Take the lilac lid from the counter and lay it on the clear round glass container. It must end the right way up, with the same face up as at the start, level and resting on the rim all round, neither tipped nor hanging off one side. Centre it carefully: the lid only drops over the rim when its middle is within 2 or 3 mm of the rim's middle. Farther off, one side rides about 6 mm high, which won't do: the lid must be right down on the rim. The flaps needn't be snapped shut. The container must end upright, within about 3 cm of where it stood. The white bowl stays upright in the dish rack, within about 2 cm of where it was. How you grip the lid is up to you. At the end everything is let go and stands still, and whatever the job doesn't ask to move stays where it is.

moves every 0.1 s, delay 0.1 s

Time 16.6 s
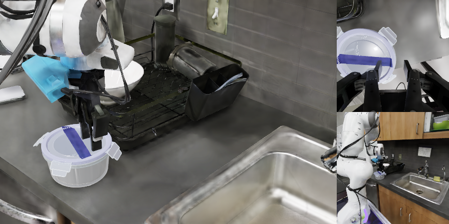C530 R459651470500600500550500414050e447522370

R508454472500499500534
R504472475500499502524
R500486479500498503515
R497496483500498503505
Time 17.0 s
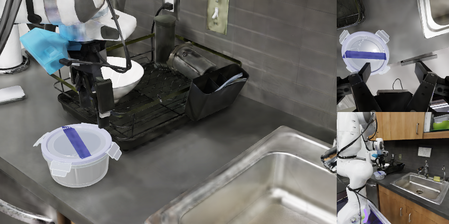C530 R462637466502600500549499413086e444518361

R496500487500498503500
R496500488500498503500
R496499490500498503500
R497498492501498502500
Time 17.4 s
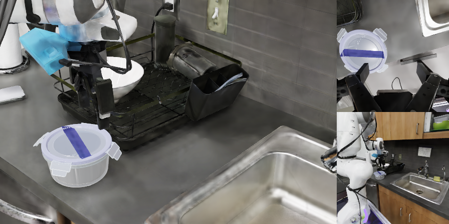C530 R462637464501600499549499413089e443517359

R498497494
R498498497
R499499499
hold
